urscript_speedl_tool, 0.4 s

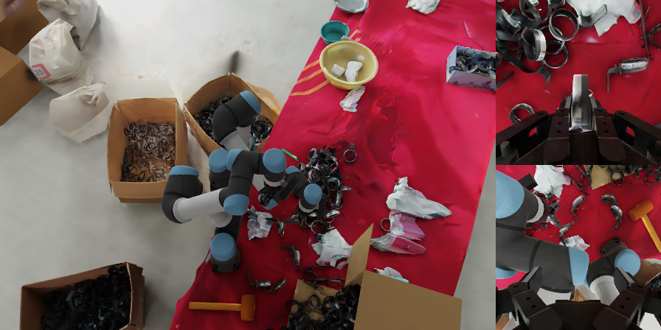R 89 1405 592, 4 100 -2, -61 1 -79, 85. L 236 1778 636, -8 100 0, -15 -2 -99, 19. Camera 2726, -1 89 46, 100 1 0

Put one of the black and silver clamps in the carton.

speedl(in_tool([0.000, 0.000, 0.000, 0.00, 0.00, 0.00]), a=5) # right
rq_move(0) # right
speedl(in_tool([0.066, -0.465, -0.103, -0.04, 0.07, -0.14]), a=5) # left
rq_move(255) # left
